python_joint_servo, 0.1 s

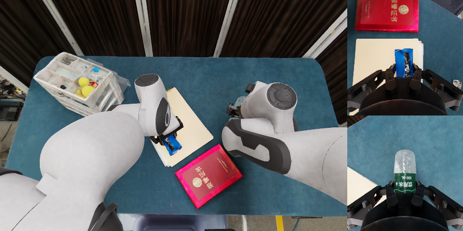R joints -21 12 15 -144 -9 166 -17, 514 -289 92, 20 -1 -98, -43 -90 -8, 56. L joints -33 29 8 -121 -28 134 99, 452 -9 27, -29 -16 -94, -54 84 2, 49. Camera 237 -28 856, 35 -1 -93, -2 -100 0
right.servo_j([-0.364, 0.201, 0.262, -2.509, -0.160, 2.896, -0.293])
right.gripper.move(0.056)
left.servo_j([-0.573, 0.503, 0.135, -2.114, -0.485, 2.347, 1.729])
left.gripper.move(0.049)

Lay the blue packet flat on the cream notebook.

right.servo_j([-0.434, 0.201, 0.382, -2.345, 0.085, 2.559, -0.402])
right.gripper.move(0.016)
left.servo_j([-0.559, 0.501, 0.125, -2.112, -0.506, 2.351, 1.753])
left.gripper.move(0.070)
